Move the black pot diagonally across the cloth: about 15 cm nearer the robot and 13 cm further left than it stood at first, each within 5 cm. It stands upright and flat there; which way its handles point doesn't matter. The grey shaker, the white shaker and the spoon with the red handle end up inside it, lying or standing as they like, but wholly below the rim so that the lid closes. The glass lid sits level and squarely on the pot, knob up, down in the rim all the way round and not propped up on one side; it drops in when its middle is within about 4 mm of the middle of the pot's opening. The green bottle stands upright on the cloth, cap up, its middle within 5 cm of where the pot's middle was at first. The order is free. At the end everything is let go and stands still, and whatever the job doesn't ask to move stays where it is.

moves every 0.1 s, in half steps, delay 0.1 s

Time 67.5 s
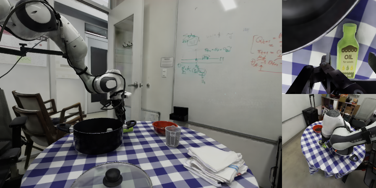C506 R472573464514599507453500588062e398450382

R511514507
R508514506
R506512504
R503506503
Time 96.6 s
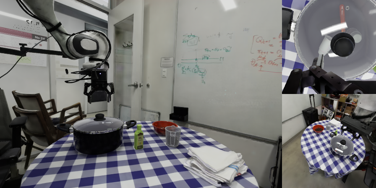C506 R450532422500600503586498552084e378411345

R499502490492500501500
R499510490492500501500
R502510493494500500500
R503508497
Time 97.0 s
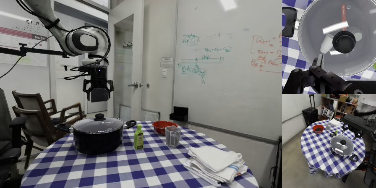C506 R449530421500600501585499552084e376410343

R504504501
R505500503
R503498503
R503496503
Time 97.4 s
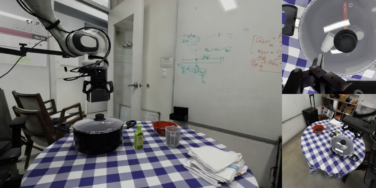C506 R449531420500600500585500552084e377410344

R503496503
hold
hold
hold
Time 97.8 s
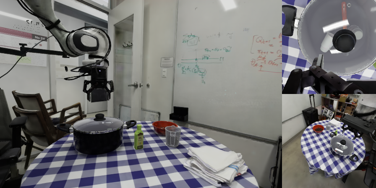C506 R449531421500600500586500552084e377410344

hold
hold
hold
hold
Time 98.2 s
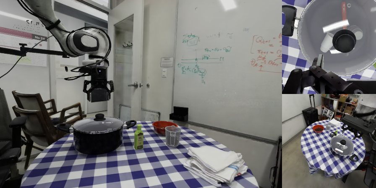C506 R449531421500600500586500552084e377410344

hold
hold
hold
hold
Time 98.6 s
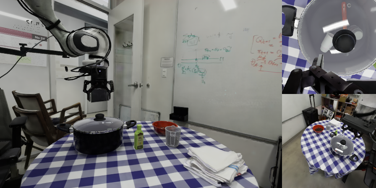C506 R449531421500600500586500552084e377410344

hold
hold
hold
hold
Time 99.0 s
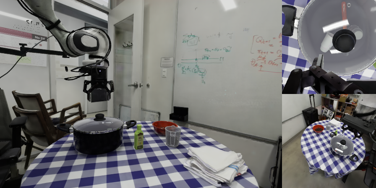C506 R449531421500600500586500552084e377410344

done
